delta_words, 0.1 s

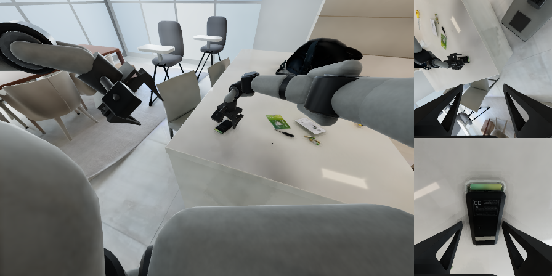R 103 444 548, 1 100 0, -74 1 67, 77. L -147 194 294, 43 86 28, -69 51 -51, 79. Base. Camera 459, 0 71 71, 100 0 0

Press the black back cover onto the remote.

R left 1 away 1 tipaway 0 open 1 L right 0 open 1 B500500500
